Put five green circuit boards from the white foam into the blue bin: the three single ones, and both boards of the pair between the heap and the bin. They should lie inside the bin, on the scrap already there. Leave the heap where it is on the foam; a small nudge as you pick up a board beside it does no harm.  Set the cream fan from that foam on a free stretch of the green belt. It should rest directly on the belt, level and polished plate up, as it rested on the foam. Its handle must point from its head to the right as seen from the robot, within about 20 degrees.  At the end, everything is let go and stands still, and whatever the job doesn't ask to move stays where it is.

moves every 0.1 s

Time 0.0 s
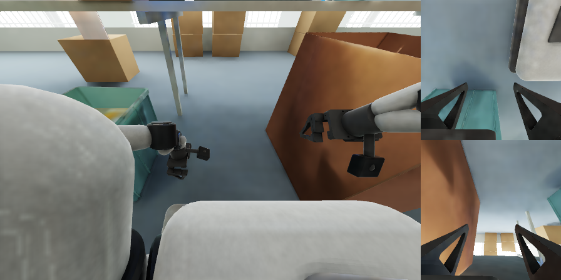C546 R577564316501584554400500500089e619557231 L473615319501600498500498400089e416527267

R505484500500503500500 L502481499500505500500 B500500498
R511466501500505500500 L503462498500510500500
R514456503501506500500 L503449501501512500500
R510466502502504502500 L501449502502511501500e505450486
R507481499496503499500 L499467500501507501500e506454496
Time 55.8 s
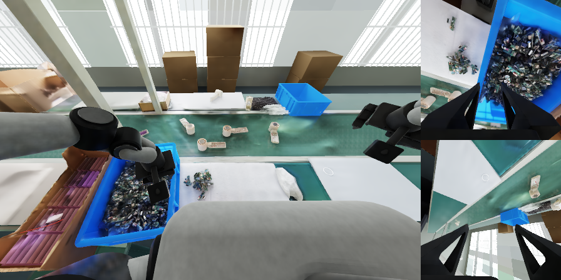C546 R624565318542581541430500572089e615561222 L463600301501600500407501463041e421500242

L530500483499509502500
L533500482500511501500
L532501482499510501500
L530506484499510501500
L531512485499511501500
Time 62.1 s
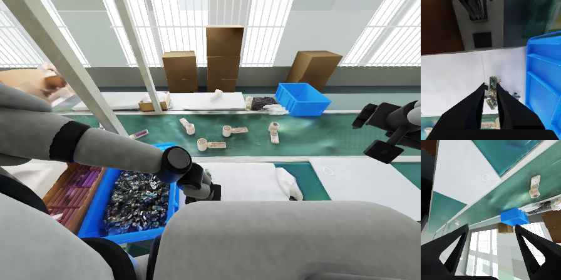C546 R624565318542581541430500572089e615561222 L493618288499600499400499508021e425512275

L465458519501492500500
L465458520502493499500
L467470519502494499500
L468480520501494499500
L469487519500494500500
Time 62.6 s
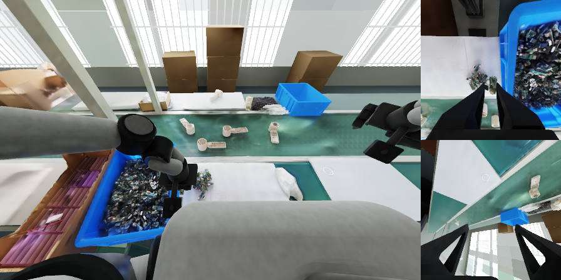C546 R624565318542581541430500572089e615561222 L477604296498600500400498499021e421503254

L471491520501495499500
L471495522501495499500e502495495
L470497522500496499500e502496500
L471497522500496499500
L473498521500497499500
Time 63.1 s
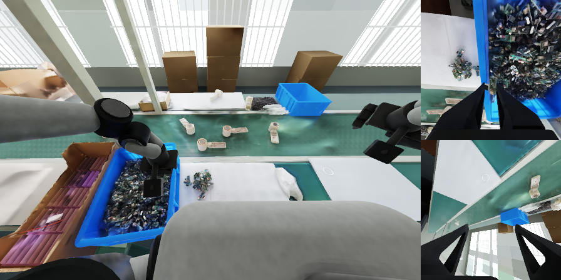C546 R624565318542581541430500572089e615561222 L461602308499600500400499491021e421502252

L472499520500496499500
L472504519500496499500
L473507519500497499500
L476509516500497500500
L486505510
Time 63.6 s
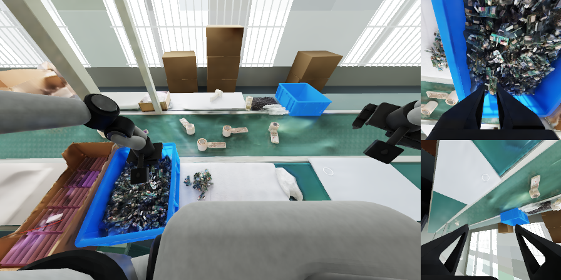C546 R624565318542581541430500572089e615561222 L448605317498600501401499484021e421503256

L494509505
L498514502
L498516501
L498513502
L498510502
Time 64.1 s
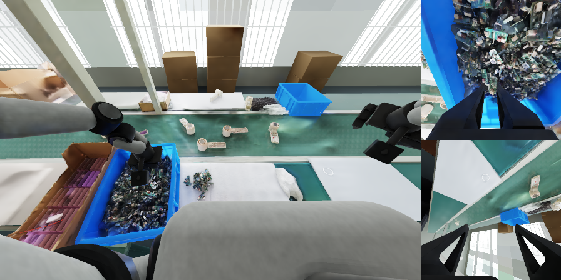C546 R624565318542581541430500572089e615561222 L446611317499600500401499485021e420505259

L498508501
L499506501
L499506501
L499505501
L499505501
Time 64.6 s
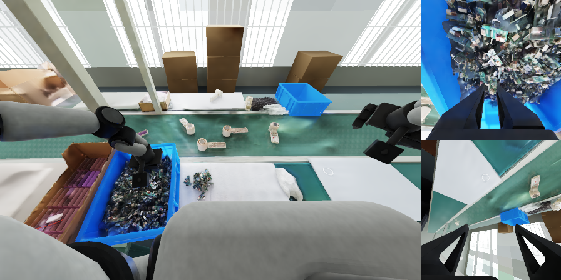C546 R624565318542581541430500572089e615561222 L445614318499600500401499485021e420507261

L499505501
L500504501
L501502501500500499522
L501500501500500499522
L500499501500500499515
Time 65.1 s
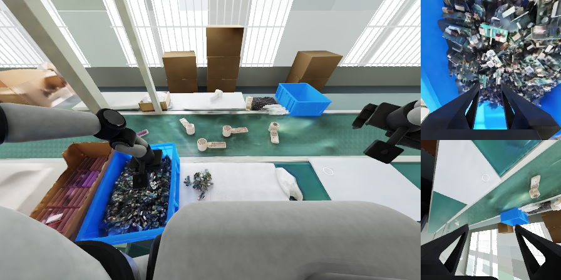C546 R624565318542581541430500572089e615561222 L445615318499600500401499484040e420507262

hold
hold
hold
hold
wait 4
L506478500499507501500
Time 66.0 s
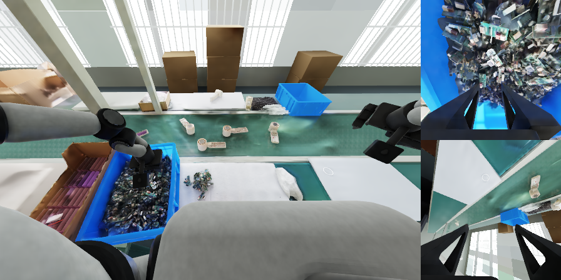C546 R624565318542581541430500572089e615561222 L445615317500600499401500486041e420507262

L511457500497513501500
L521456501498515501500
L530470497499515501500
L530485489497513501500
L529491489497511502500
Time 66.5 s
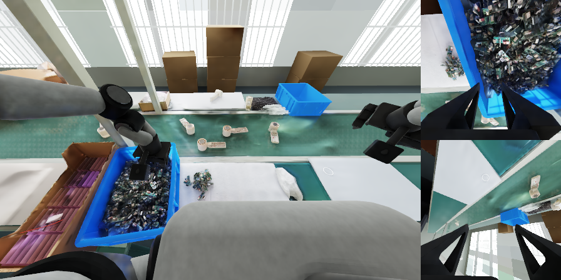C546 R624565318542581541430500572089e615561222 L455601315498600496400499508041e423502262

L532494489498511502500
L537498485497512501500
L535500486497511501500
L534502487498511501500
L535502488498511501500
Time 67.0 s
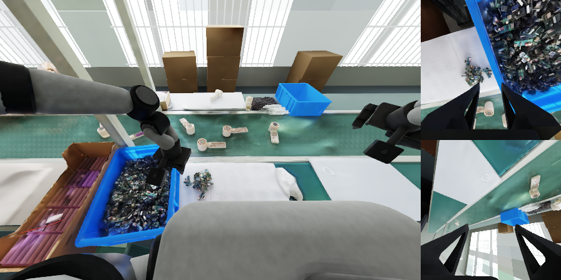C546 R624565318542581541430500572089e615561222 L472601309496600492404498527041e427502269

L532511487497512501500
L528519489497512502500
L526524488497512502500
L523527489498512501500
L520529490498512501500
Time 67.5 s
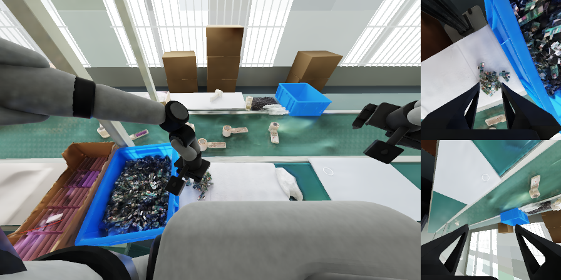C546 R624565318542581541430500572089e615561222 L485612304493599489411498546041e432508282

L518528490497510501500
L512518494498506501500
L505516498499504501500
L502516499500503501500e501515509
L503516499
